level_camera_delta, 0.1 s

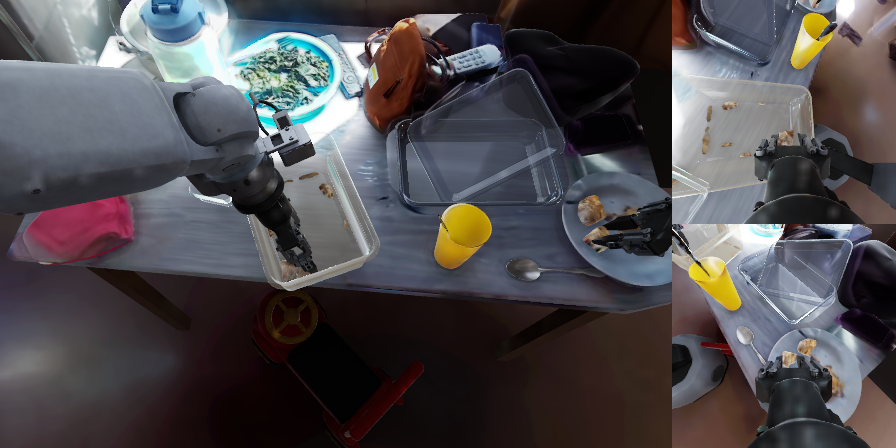R 444 658 311, -31 90 30, 65 -3 76, 32. L -47 647 262, 31 94 -16, 33 -26 -91, 46. Camera 697, -1 89 45, 100 1 0

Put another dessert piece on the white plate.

R501505500500500500498 L499508500500500500501
